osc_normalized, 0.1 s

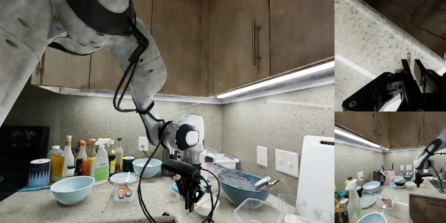R 533 -191 87, 0 1 -100, 38 92 1, 15. Camera -26 -315 405, 92 38 6, 38 -93 4

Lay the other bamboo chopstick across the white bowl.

[-0.009, 0.082, 0.020, -0.003, -0.003, 0.031, 0.66]
